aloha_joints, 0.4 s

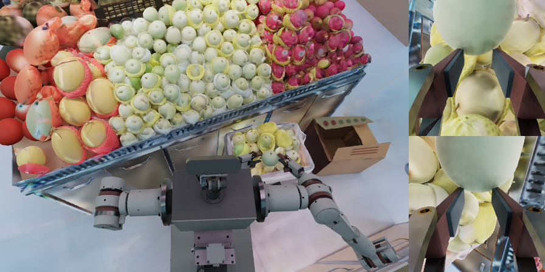R joints 59 -46 -85 -104 78 23 -138, 355 -435 828, 75 33 -57, 50 29 82, 33. L joints -87 -114 158 -70 20 34 46, 368 -313 805, 38 -76 -53, -71 14 -70, 34. Camera -199 24 2222, 46 0 -89, -3 -100 -2
[-1.512, -1.986, 2.755, -1.228, 0.347, 0.586, 0.799, 0.44, 1.030, -0.805, -1.482, -1.820, 1.364, 0.408, -2.406, 0.43]

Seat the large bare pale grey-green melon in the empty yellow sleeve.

[-1.512, -1.973, 2.760, -1.253, 0.322, 0.570, 0.819, 0.43, 1.032, -0.775, -1.480, -1.831, 1.399, 0.435, -2.404, 0.44]
